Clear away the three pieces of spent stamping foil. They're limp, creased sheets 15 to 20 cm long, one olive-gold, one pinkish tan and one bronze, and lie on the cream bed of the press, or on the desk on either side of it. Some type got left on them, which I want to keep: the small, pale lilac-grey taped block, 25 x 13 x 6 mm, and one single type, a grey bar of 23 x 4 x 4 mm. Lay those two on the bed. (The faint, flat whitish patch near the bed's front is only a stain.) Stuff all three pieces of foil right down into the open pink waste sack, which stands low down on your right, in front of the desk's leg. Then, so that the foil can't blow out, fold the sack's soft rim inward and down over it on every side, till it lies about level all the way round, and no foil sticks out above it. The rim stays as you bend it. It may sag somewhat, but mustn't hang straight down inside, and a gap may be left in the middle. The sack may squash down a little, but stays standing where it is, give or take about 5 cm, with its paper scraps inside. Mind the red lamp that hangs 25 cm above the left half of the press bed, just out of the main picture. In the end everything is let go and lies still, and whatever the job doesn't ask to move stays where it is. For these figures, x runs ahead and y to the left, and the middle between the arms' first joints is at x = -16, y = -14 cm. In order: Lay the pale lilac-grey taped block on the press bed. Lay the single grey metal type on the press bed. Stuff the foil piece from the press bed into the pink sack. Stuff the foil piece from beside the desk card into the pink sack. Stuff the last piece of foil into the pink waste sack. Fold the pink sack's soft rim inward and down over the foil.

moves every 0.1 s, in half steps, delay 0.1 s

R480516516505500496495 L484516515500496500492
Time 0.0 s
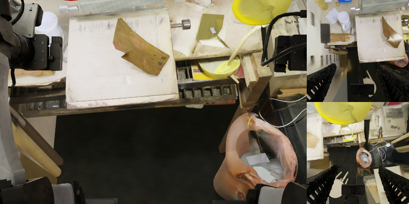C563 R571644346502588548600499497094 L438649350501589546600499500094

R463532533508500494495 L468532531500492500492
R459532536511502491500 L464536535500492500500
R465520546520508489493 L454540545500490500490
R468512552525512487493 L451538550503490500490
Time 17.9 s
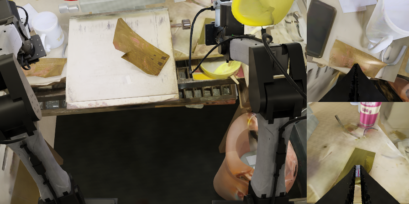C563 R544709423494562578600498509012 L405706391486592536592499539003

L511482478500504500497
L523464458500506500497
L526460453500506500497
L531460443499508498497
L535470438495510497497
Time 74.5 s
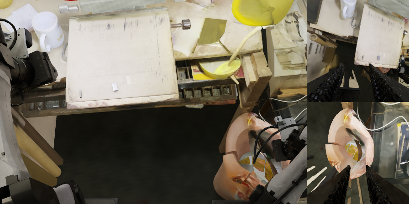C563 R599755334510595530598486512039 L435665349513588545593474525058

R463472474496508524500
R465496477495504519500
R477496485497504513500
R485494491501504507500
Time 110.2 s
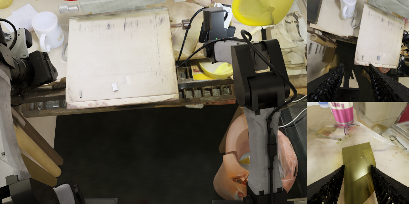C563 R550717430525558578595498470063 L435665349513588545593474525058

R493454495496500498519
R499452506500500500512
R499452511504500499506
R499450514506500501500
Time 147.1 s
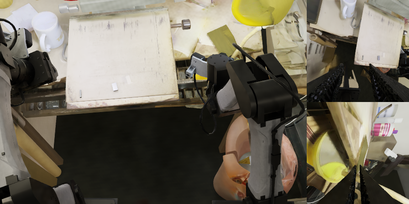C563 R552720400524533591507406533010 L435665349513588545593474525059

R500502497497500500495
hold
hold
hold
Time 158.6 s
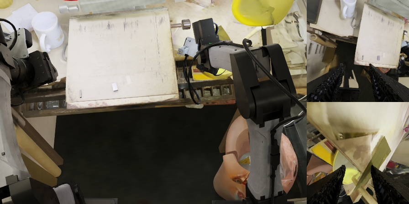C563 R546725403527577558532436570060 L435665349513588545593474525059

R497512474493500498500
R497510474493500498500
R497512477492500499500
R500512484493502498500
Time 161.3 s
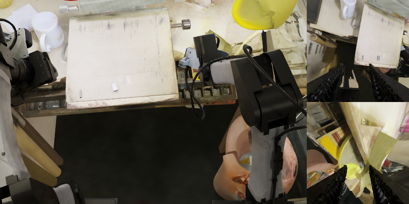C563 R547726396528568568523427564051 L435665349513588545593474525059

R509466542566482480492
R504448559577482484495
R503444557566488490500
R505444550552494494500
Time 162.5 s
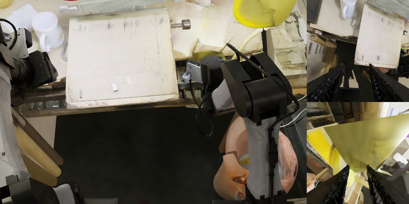C563 R549729398524544586505411544042 L435665349513588545593474525059

R498450530522502505500
R497450528522502505500
R496452527522502505500
R493456526519500505500
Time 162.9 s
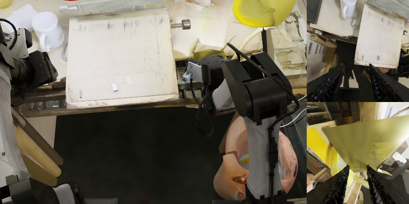C563 R550727399525542587505410543042 L435665349513588545593474525059

R489464522517500505500
R488472517514498504500
R487476516511496504500
R486480511509496505500
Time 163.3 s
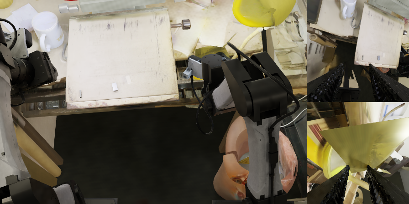C563 R551725400527539588506408539042 L435665349513588545593474525059

R486482511508496504500
R486482511507496505500
R486484511507494505500
R485484510507494505500
R485484510507494505500
R485484510507496505500 L526510507501508502500
R485486510507496505500 L554518515502516506500
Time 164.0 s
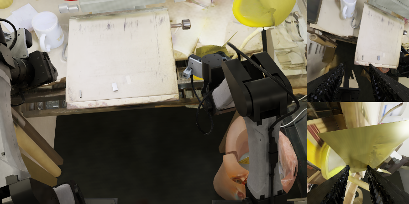C563 R551724401527538589506408538042 L436665349513588545593474525059

R485486510507494505500 L561522518504516507500
R485484510507494505500 L562522522508516509495
R485486510507494505500 L558518527512514511495
R485486510507494505500 L567518531513516513500
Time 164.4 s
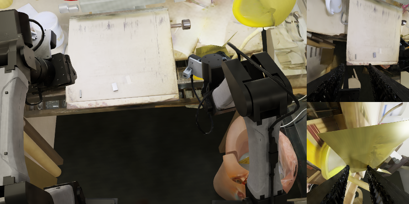C563 R551724401527538589506408538042 L447670350517589542596476513056

R485486510507494505500 L546512527513510510500
R486484509507496505500 L544512531514508511500
R485486510507496505500 L550514536514510511500
R485486510507494505500 L567518541513516513500
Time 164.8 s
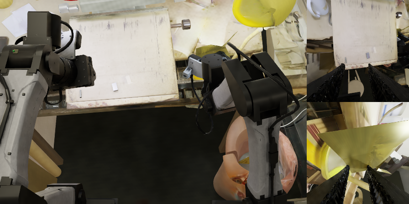C563 R551724401527538589506408538042 L458673353518589543598479501055

R485486510507494505500 L550516536510510510500
R485486510507494505500 L545522543509510508492
R485486510507494505500 L551522546509514505492
R485486510507494505500 L567524551511520504495
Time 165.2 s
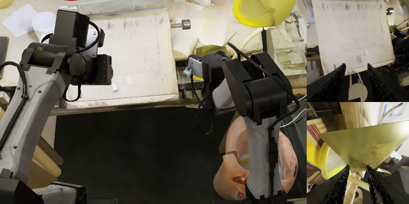C563 R551724401527538589506408538042 L469674356520587544598483489049

R486486509507496505500 L557518544510516502500
R485486510507496505500 L556512550513518500495
R485486510507494505500 L560506557516522500495
R485486510507494505500 L575504563517528499500
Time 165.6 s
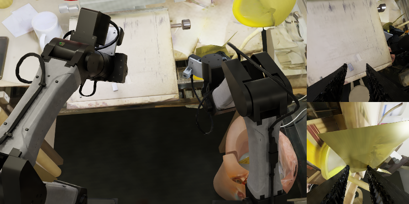C563 R551724401527538589506407537042 L478679361524587543596483479044

R485486510507494505500 L562496557517524499500
R485486510507494505500 L566486559519524495495
R485486510507494505500 L573484561518528493495
R486486509507496505500 L588488567518532493500
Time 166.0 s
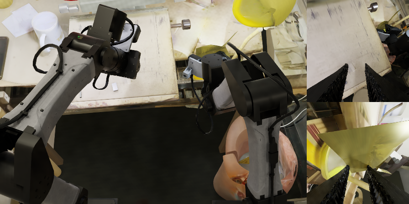C563 R551724401527538589506407537042 L487682367528586542594485468039

R486486509507496505500 L576492555515528493500
R485486510507494505500 L574494553515528493500
R485486510507494505500 L577494556515530493500
R485486510507494505500 L589496564516532492500
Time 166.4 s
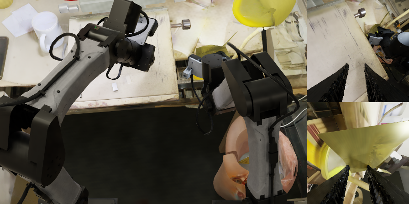C563 R551724401527538589506407537042 L496683372534585541589485457038

R485486510507494505500 L575496550514528491500
R485486510507494505500 L573500549512526493494
R486486509507496505500 L577500553512528493494
R486486509507496505500 L590504563512530493500
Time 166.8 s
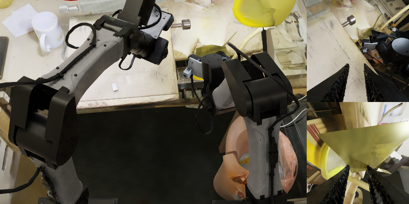C563 R551724401527538589506407537042 L507685380541582539582485445034

R485486510507494505500 L573506549509526492500
R485486510507494505500 L572510544509526492500
R485486510507494505500 L574510546509528492500
R485486510507494505500 L585514557509532492500
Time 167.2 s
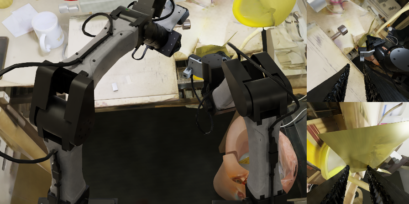C563 R551724401527538589506407537042 L516687387547581536575485436033

R485486510507494505500 L570516541508528494500
R486486509507496505500 L563530533506530501500
R486486509507496505500 L561540530505532506500
R485486510507494505500 L555534530507530505500
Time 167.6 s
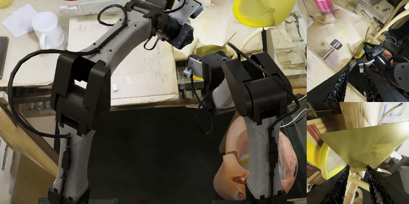C563 R551724401527538589506407537042 L526689395553578534567487427033

R485486510507494505500 L549554522503532510495
R485486510507494505500 L541562516503532513495
R485486510507494505500 L539556520504530512500
R486486509507494505500 L532560507499524511500
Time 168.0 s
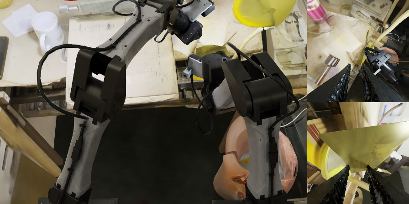C563 R551724401527538589506407537042 L533694402554579531557493418029

R486486509505496503500 L524556501496520511500
R486486509507496505500 L520550499495516509500
R486486509507494505500 L515542496495512509500
R485486510507494505500 L511542494494510508500
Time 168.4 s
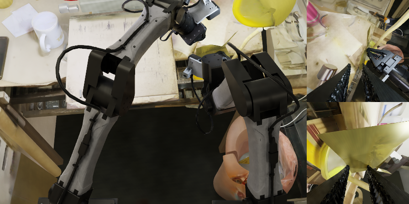C563 R551724401527538589506407537042 L536700404552580528551497414029

R485486510507494505500 L509542492494508508500
R486486509507494505500 L508542494492506506500
R486486509507496505500 L508544494492504506500
R486486509505496503500 L507546496492504506500
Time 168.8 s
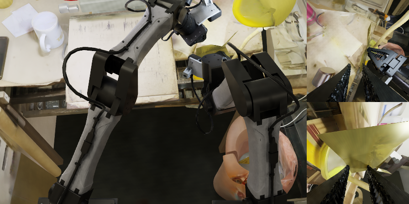C563 R551724401527538589506407537042 L537702405551582526549497413029

R486486509505496503500 L506544495494504508500
R485486510507494505500 L506538495495504507500
R485486510507494505500 L504532492495504507500
R485486510505494503500 L504526492497502505500
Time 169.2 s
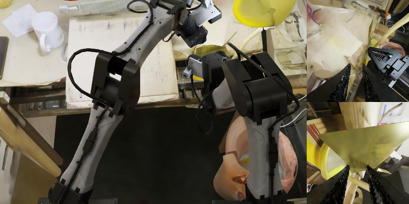C563 R551724401527538589506407537042 L537705405551583525549496413029

R485486510507494505500 L503526495497502505500
R485486510507494505500 L503528495497502505500
R485486510505494503500 L503526495497502505500
R486486509505494503500 L502524496
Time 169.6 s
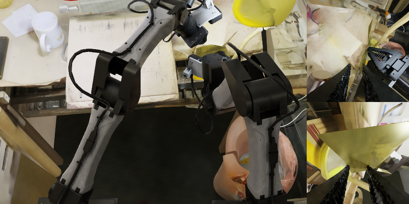C563 R551724401527537589506407537042 L538706405550583524548496412029

R486486509505494503500 L502516496
R485486510505494503500 L499506498
R486486509507494505500
R485486510507494505500 L500496503
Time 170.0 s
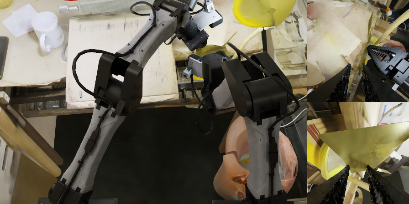C563 R551724401527537589506407537042 L538709404549584522548496412029

R485486510505494503500
R486486509505496503500
R486486509507496505500
R485486510507494505500
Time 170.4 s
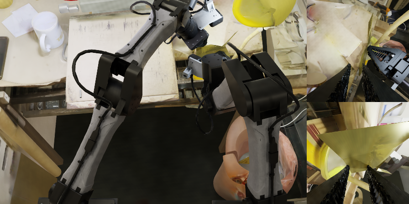C563 R551724401527537589506407537042 L538708404549584523548496412029

R485486510505494503500
R485486510507494505500 L507510496499498493500
R485486510507494505500 L516516495501496489500
R485486510507494505500 L522520495501496489500
R486486509505494503500 L532480507509496485500
R485480510509496508500 L529470504508498488500
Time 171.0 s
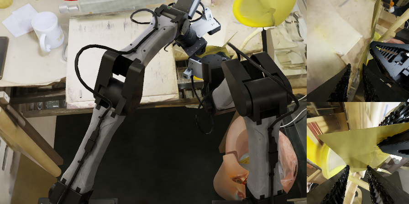C563 R551725400528538588504408538042 L538717403548585521549494413028

R485482510509496508500 L526478500507498489500
R485482510506496508500 L518484500505498491500
R485484510506496508500 L513486500504498492500
R483484511508496509500 L507482496502498493500
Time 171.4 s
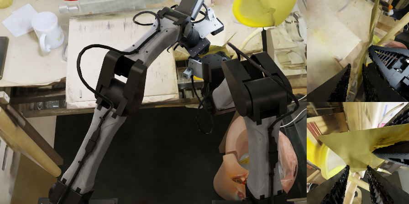C563 R551725401528538588504408538042 L541717403550583523548495413028

R485484510506496508500 L508482494501498494500
R485484510506496508500 L506482492
R485484510506496508500 L505482491
R485484510506496508500 L505482491
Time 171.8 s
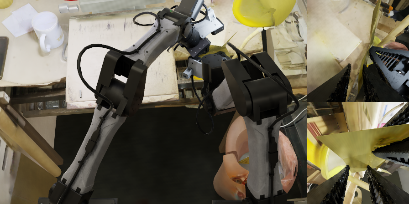C563 R551725401528537588504408538042 L541717404551582524549495413028

R485484510506496508500 L504482489
R485484510506496508500 L502482490
R485484510506496508500 L504484492
R485484510506496508500 L505486493
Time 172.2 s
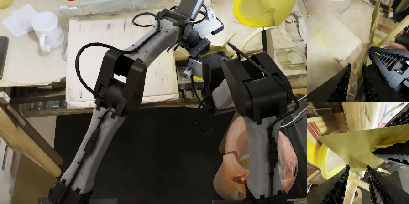C563 R551725401528537588505408538042 L541717404551582525550495413028

R485484510506496508500 L503486495
R485484510506496508500 L502488496
R485484510506496508500 L500488500
R485484510506496508500 L500490503
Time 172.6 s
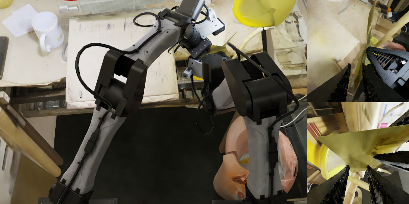C563 R551725401528537589505407538042 L542716403552582524549494413028

R485484510506496508500 L498492504
R485484510506496508500 L499492506
R485484510506496508500 L498492507
R484484508505496506500 L498494507
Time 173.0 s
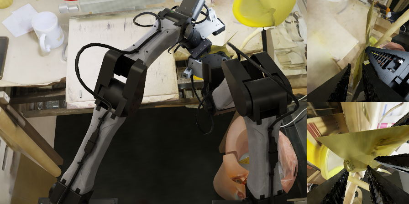C563 R551725401528537589505407537042 L542716402552582523549493413028

R485484510507496505500 L498494507
R485484510505496506500 L499494506
R485484510505496506500 L501494504
R485484510505496506500 L501496504
R485484510505496506500 L501496504
R485484510505496506500 L501498504
R484484508505496506500 L501498504
R484484508505496506500 L501498504
R485484510505496506500 L503498503502500499494
R486484509505496506500 L503498503502502499494
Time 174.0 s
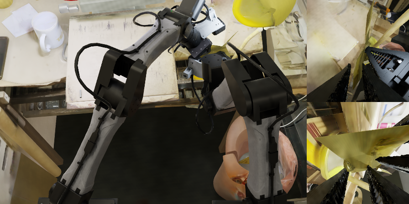C563 R551724401528537589505407537042 L542715402552582523549493413027

R484484508505496506500 L503498503
R484484508505496506500 L503498503
R485484510505496506500 L503498503
R486484509505496506500 L503498503
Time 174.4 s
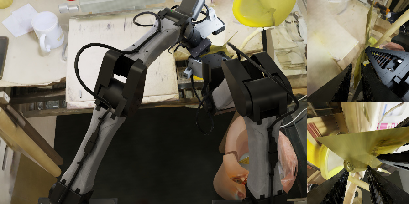C563 R551724401528537589505407537042 L542715402552582523549494413023

R484484508505494506500 L504498502502500499494
R484484508505494506500 L504498502502500499494
R484484508505494506500 L501502502502500499493
R484484508505494506500
R484486508505494506500
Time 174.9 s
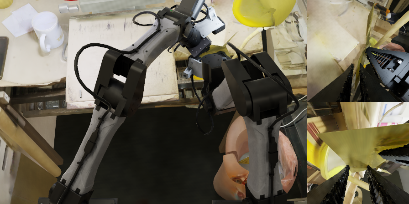C563 R551724401528537588505407537042 L542715403552582524549494413015

R484486508505494506500
R484484508505494506500
R484486508505494506500 L499504498
R484486508505494506500 L497506497498500501495
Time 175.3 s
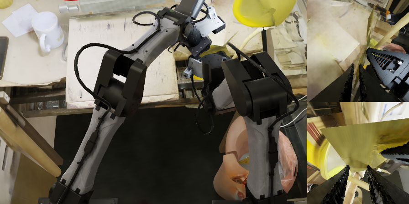C563 R551724401528537589506407537042 L543714403553581525549494413014

R484486508505494506500 L496506495497500503495
R484486508505494506500 L498506494
R484486508505494506500 L498506494
R484486508505494506500 L496506495
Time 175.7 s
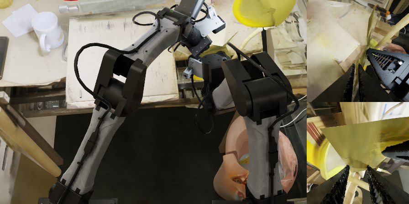C563 R551724401528537589506407537042 L543714404553581525549494413011

R484486508505494506500 L496504495
R484486508505494506500 L496504495497500503495
R484486508505494506500 L496506495497500503495
R484486508505494506500 L496506495
R484486508505494506500 L496504495497500503504
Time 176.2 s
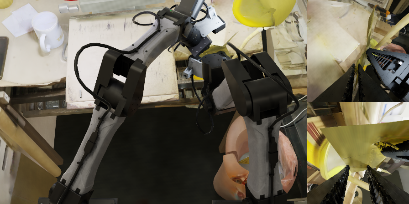C563 R551724401528537589506407537042 L543714404553581525549494413010

R484486508505494506500 L496504495
R484486508505494506500 L497504497
R484486508505494506500
R484486508505494506500
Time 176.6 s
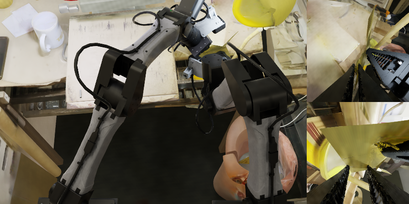C563 R551724401528537589506407537042 L543714403553581525549494413010

R484486508505494506500
R484486508505494506500 L498504501
R484486508505494506500 L498504501
R484488508505494506500 L498504501
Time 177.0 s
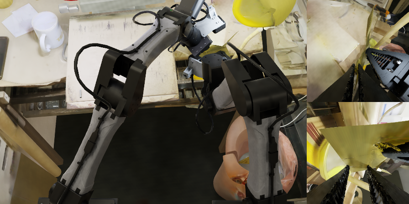C563 R551724401528537589506407537042 L543714403553581524549494413010

R482488507505494506500 L500506500
R484488508504494505500 L501506502
R484488508504494505500 L500506500
R484488508505494506500 L498506501
R484488508504494505500 L498506501
R484488508504494505500 L500506500
R484488508505494506500 L500506500
R484488508505494506500 L500506500
R484488508504494505500 L500506500
R484488508504494505500 L500506500
R484488508505494506500 L498506501
R484488508505494506500 L498506501
R482488507504494505500 L500506500
R484488508504494505500 L500506500
R484488508504494505500 L500506500
R484488508504494505500 L498506501
R484488508505494506500 L499506498
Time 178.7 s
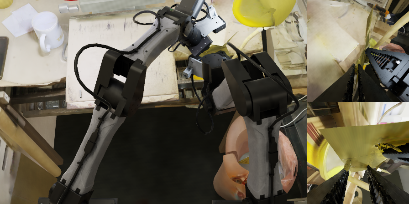C563 R551724401528537589506407537042 L543714403553581524549494413010

R484488508504494505500 L499506498
R484488508504494505500 L499506498
R484488508505494506500 L499506498
R484488508504494505500 L499506498
R484488508504494505500 L499506498
R482488507504494505500 L499506498
R488492502505494506500 L499506498
R492498496504494505500 L499506498
R493498495504494505500 L497506500
R494498489505494506500 L499506498
R493498485505494506500 L499506498
R493498482504494505500 L499506498
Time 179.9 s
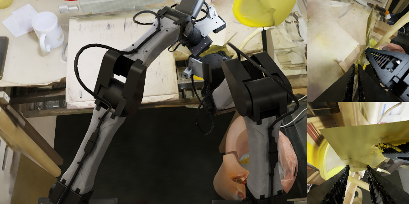C563 R551724401528536589506407536042 L543714403553581524549494413010

R492500478504496505500 L499506498
R493502472503496503500 L499504498
R490500469503496503500 L500502500
R492506471 L501496504
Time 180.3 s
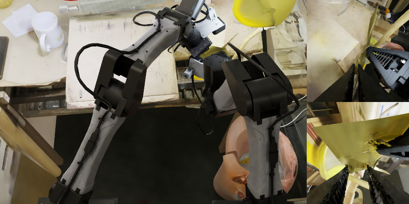C563 R551723400527535590507406534042 L542715402552582523549493413010

R493506475 L501496504
R494508477 L501496504
R492508478497496503500 L503496503
R491508476497496503500 L503494503
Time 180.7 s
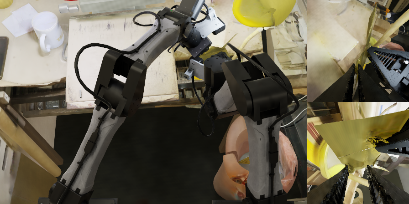C563 R552723399526534590507406533042 L542715402552582523549493413009

R495508481494498502500 L501496504
R496508485494498502500 L501496504
R494502492 L503496503
R495502494 L503496503
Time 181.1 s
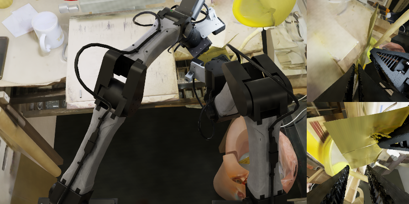C563 R552724397526534590508406533042 L542715402552582523549493413009

R496502495 L501496504
R498508494494498499500 L501496504
R501512494493500498500 L503496503
R501512494493500498500 L503496503
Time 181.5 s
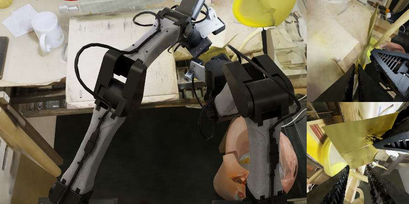C563 R551723397525534591508406533042 L542715402552582523549493413009

R500508497 L501496504
R502504499 L501496504
L503494503
L503494503
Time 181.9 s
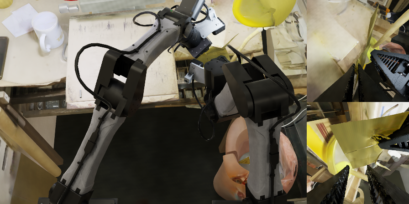C563 R551724396525536590508407535042 L542715402552582523549493413009

L503494503
L501494504
L501494504
L501494502
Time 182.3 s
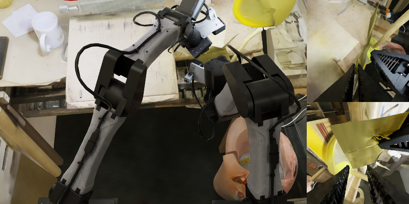C563 R551724396525536590508407535042 L542715402552582523549493413009

L501496502
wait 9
R498488473497502503500 L498478501505498506500
R497476446495504507500 L497460503509494511500
R496478441494504508500 L495454504509494514500
